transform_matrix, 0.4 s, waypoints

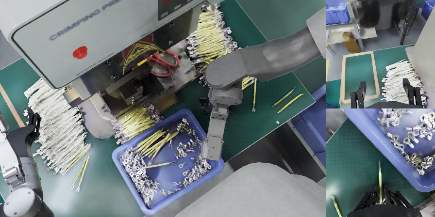R 264 -177 9, 0 1 -100, 68 74 0, 10. L 473 218 146, 82 -14 -55, -16 -99 2, 72. Camera 138 61 1070, 19 -13 -97, -57 -82 0
right matrix: -0.737 0.676 -0.003 0.264 0.676 0.737 0.008 -0.177 0.008 0.004 -1.000 0.009; gripper: 0.010
left matrix: 0.548 -0.158 0.822 0.473 -0.070 -0.987 -0.144 0.218 0.834 0.021 -0.552 0.146; gripper: 0.072

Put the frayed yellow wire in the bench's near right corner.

right matrix: -0.738 0.674 -0.007 0.265 0.674 0.739 0.006 -0.177 0.009 0.000 -1.000 0.006; gripper: 0.000
